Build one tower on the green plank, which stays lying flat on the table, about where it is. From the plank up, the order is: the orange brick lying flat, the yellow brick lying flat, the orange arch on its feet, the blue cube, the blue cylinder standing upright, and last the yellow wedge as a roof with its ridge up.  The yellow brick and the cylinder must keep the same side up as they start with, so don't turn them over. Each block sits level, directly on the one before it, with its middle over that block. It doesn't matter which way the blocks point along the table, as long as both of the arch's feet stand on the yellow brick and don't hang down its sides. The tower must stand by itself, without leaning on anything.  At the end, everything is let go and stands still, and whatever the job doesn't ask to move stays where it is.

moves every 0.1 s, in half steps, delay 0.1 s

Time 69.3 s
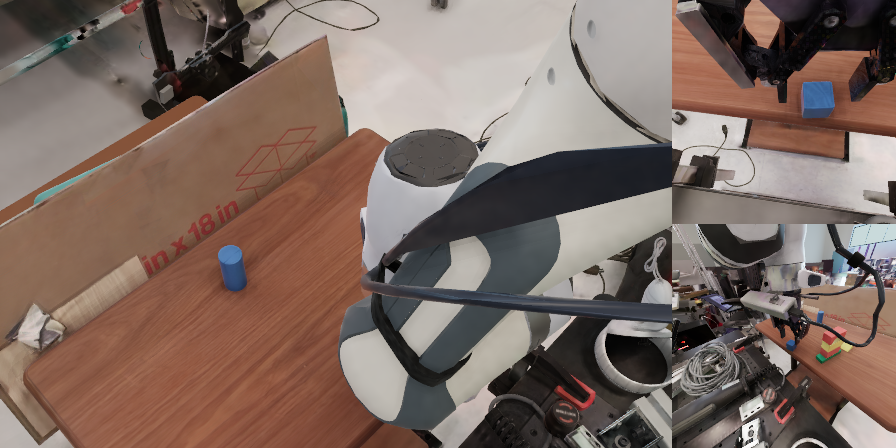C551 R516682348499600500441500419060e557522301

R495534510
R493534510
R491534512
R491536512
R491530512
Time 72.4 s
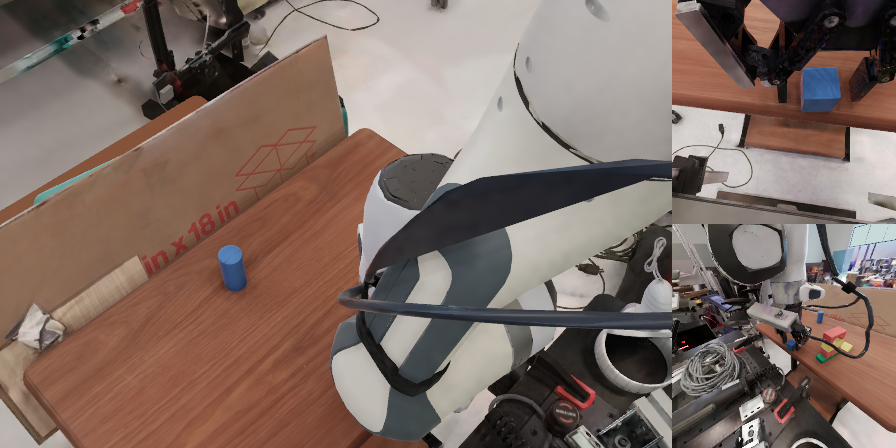C551 R515688349500600500441500419060e553527305

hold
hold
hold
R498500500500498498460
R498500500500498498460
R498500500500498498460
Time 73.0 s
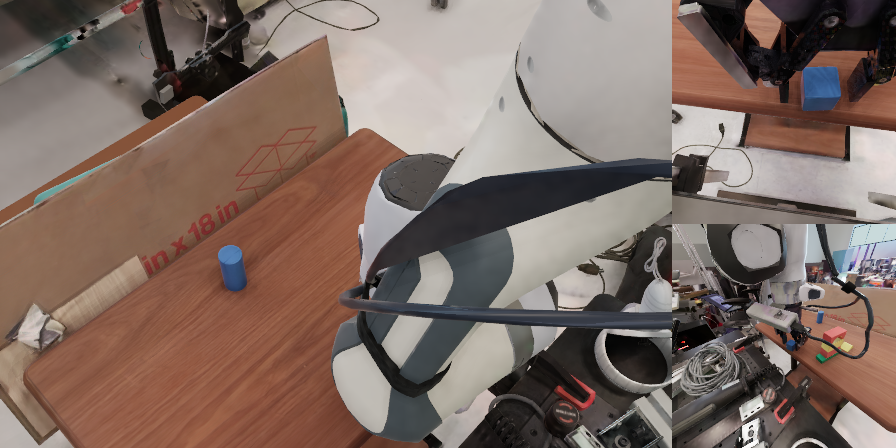C551 R515688349500600500441500419047e553527305

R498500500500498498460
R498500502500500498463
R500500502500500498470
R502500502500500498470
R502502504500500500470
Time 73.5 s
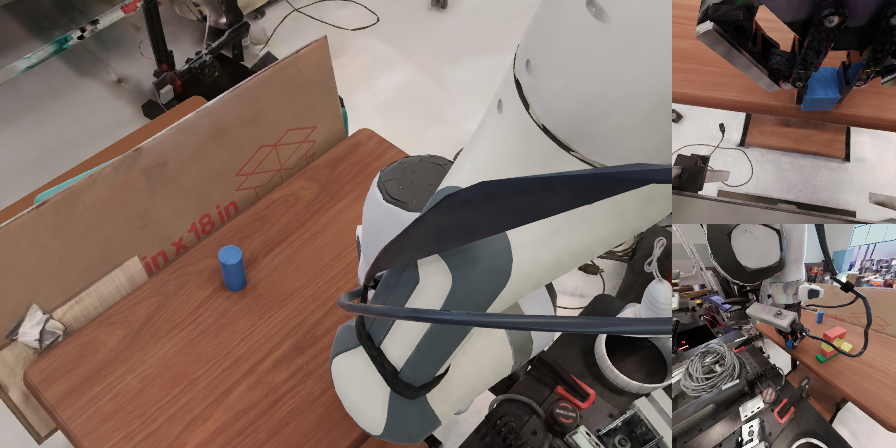C551 R515688349500600500441500419030e552527304

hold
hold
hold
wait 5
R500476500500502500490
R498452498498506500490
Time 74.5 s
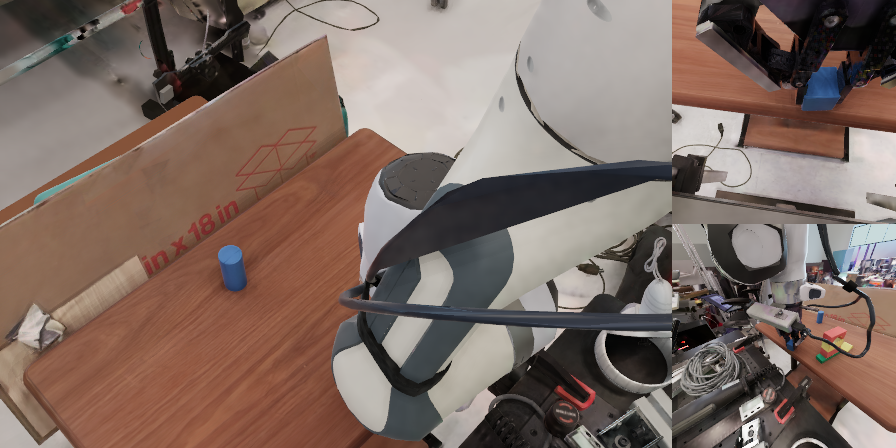C551 R515688349500600500441500419030e555525303

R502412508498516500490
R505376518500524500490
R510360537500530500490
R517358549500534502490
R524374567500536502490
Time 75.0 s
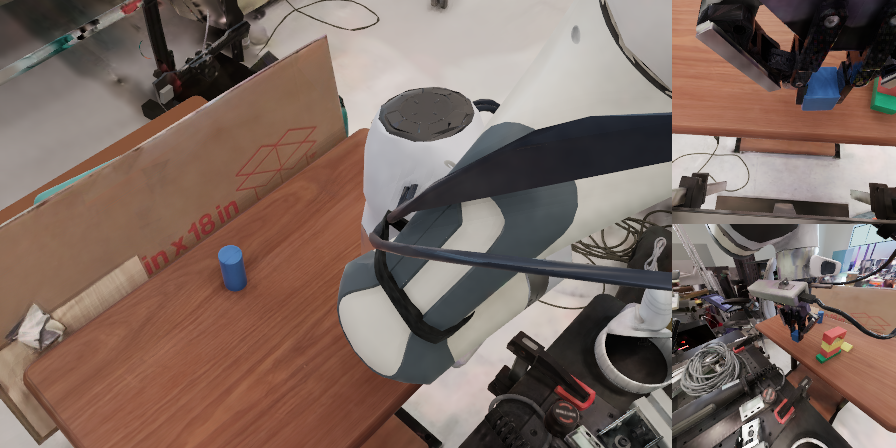C551 R517671357501600500432501427030e562519299

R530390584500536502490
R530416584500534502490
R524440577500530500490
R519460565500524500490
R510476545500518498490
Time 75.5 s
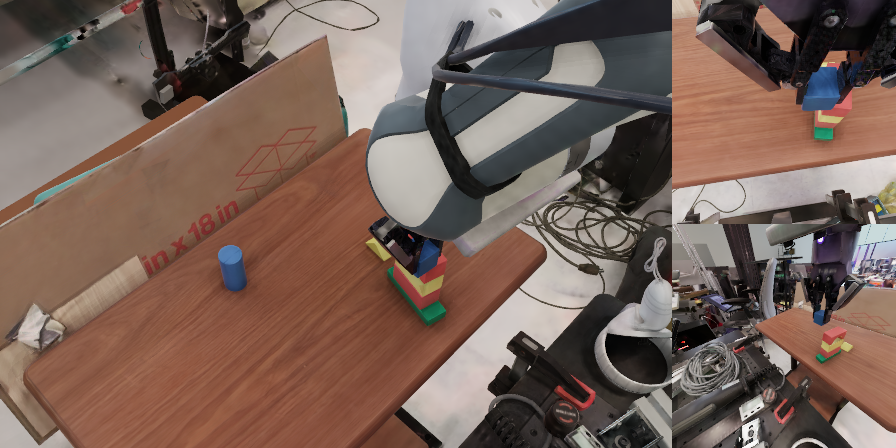C551 R524654374500600500419500442030e573514296

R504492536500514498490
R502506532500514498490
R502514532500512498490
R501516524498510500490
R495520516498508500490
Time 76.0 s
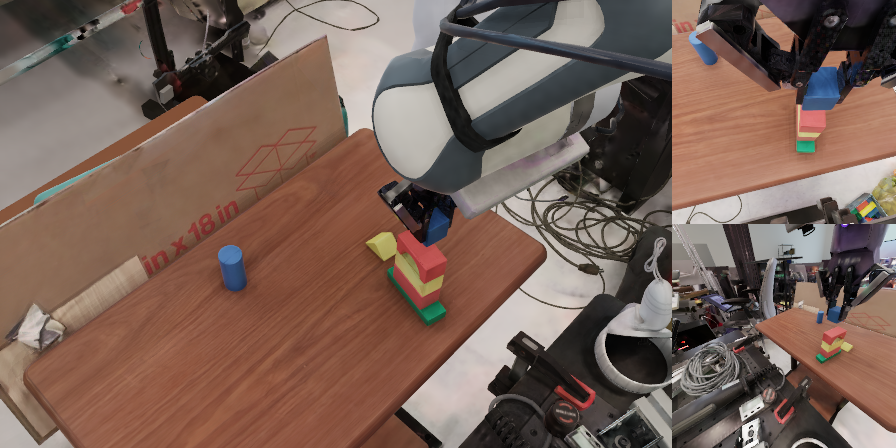C551 R526653379501600501416501446030e572515297

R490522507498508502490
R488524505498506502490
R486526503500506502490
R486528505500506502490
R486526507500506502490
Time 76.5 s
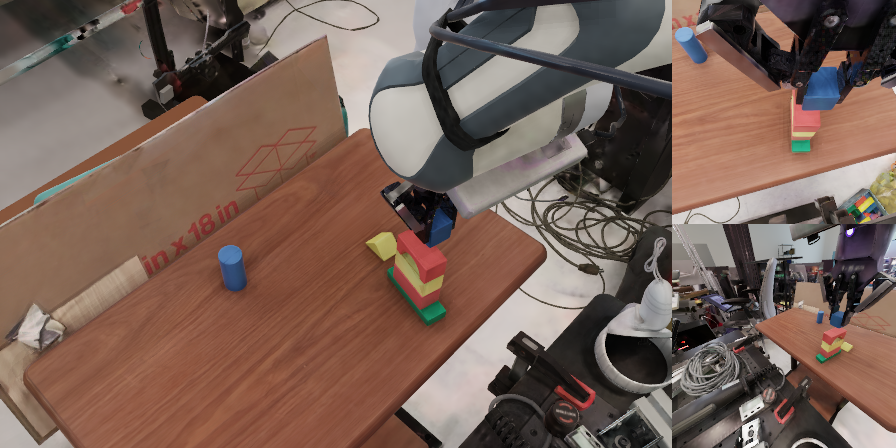C551 R527656380502600499415501448030e570516299

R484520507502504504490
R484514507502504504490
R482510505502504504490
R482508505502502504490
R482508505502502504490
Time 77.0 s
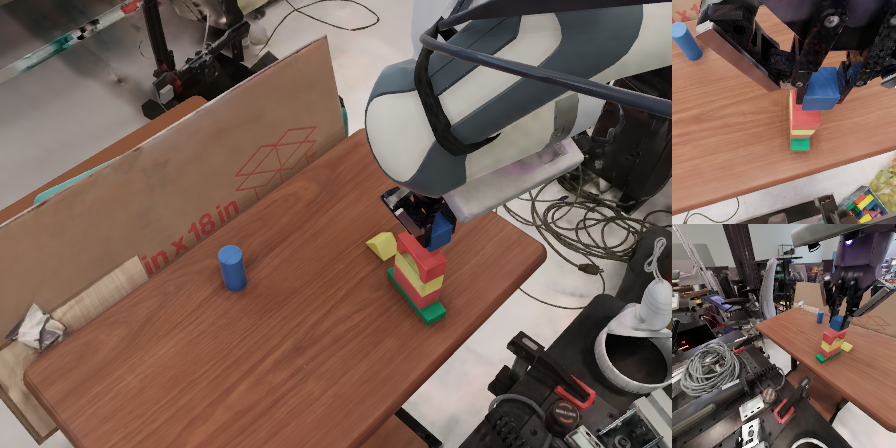C551 R527658380502600499414501449030e568517300

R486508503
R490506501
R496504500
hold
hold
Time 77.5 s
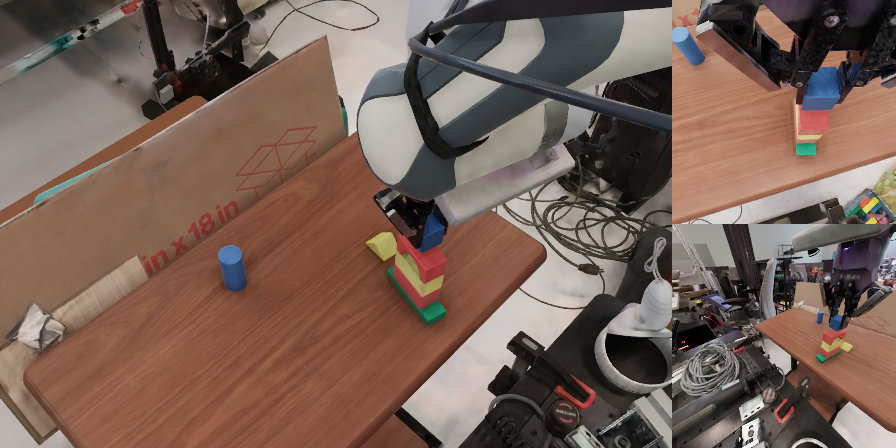C551 R525659381501600500413500450030e567518301

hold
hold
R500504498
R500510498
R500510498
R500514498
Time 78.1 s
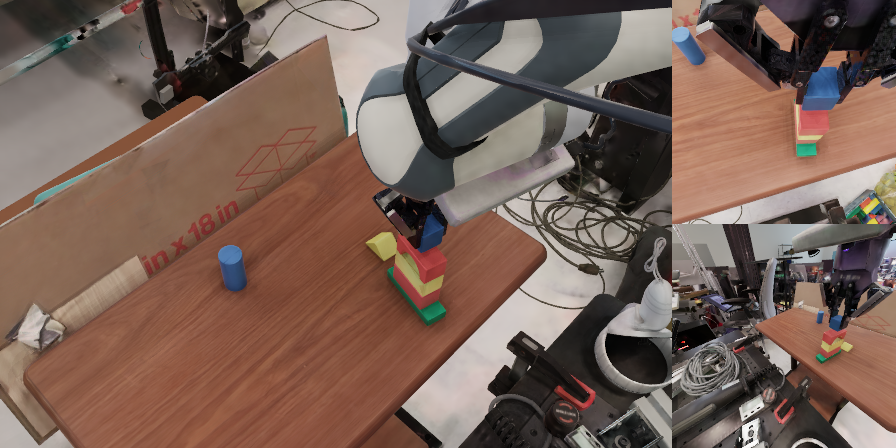C551 R525660381500600500414500450030e567518301

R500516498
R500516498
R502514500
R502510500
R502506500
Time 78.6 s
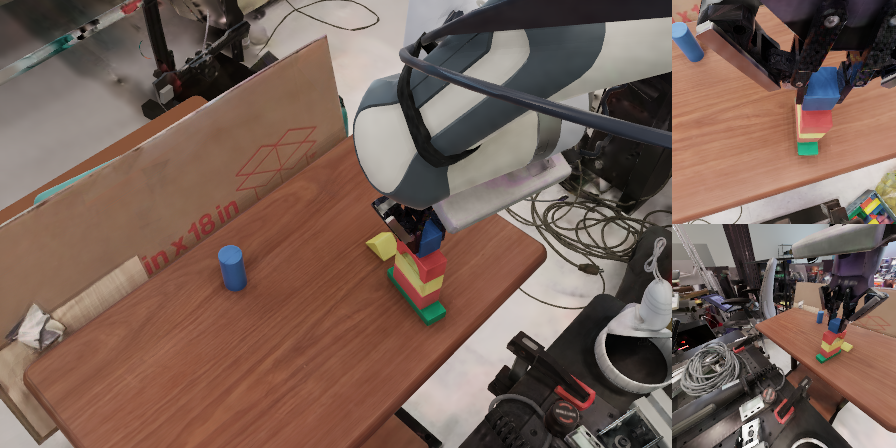C551 R525662381501600500414500449030e565519302

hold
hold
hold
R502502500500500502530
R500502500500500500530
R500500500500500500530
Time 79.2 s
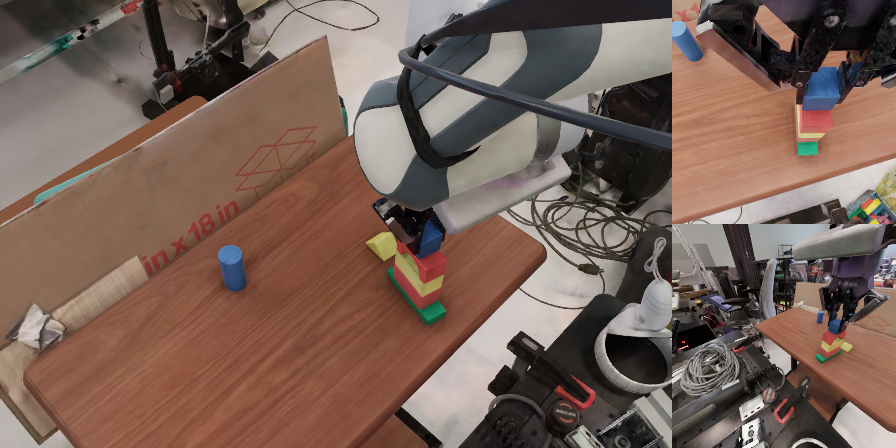C551 R525662381500600500414500450043e565519302

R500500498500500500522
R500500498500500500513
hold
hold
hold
